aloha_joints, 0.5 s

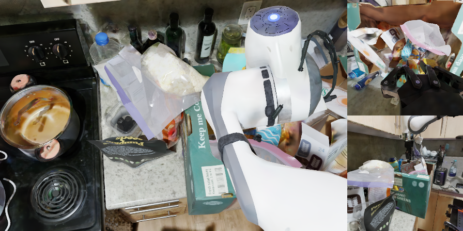R joints 6 -1 -5 -113 -17 115 -11, 571 -48 363, 6 -26 -96, -30 91 -27, 45. Camera 217 167 1011, 44 3 -90, 9 -100 1
[0.107, -0.021, -0.084, -1.964, -0.295, 1.999, -0.191, 0.51]

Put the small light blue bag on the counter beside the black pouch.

[0.096, 0.060, -0.095, -1.877, -0.295, 1.962, -0.150, 0.50]
